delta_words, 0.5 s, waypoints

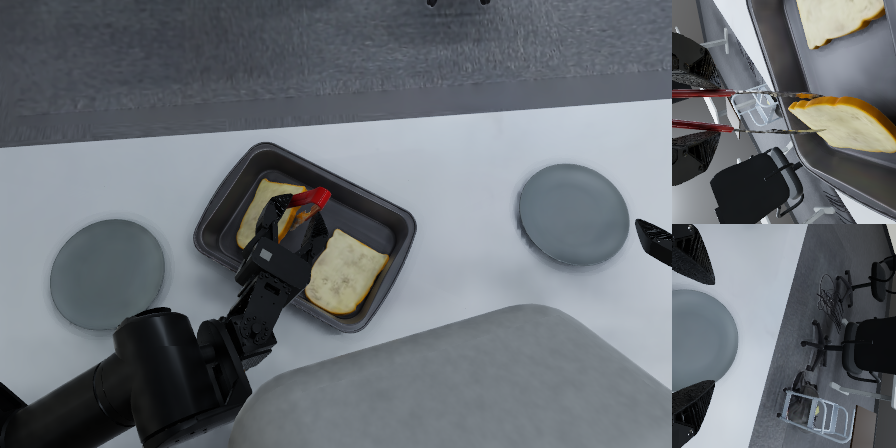R 464 649 246, -36 59 72, 90 1 44, 92. L -51 683 255, 22 49 84, -82 -37 43, 41. Camera 870, 0 95 32, 100 0 0

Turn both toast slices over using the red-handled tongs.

L left 10 up 15 away 5 tipnear 10 tipright 20 close 1
